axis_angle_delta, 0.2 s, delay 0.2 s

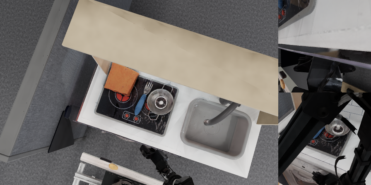R 164 -36 -61, 35 65 -68, 4 -73 -68, 41. Camera 250 34 918, 12 4 -99, 35 -94 0

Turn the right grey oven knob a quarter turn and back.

position: -0.1 0.2 -0.1; rotation: 1.00 0.09 0.03 18.5; gripper: 0.0
